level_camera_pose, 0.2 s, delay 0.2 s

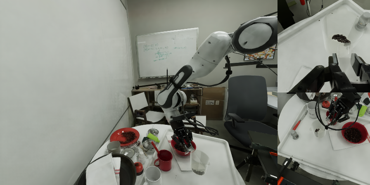R 237 462 505, 25 70 -66, -93 -2 -37, 26. Camera 628, -2 25 97, 100 7 0
R559615376525570434407498463026

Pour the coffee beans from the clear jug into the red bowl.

R560615377527570434408500462000
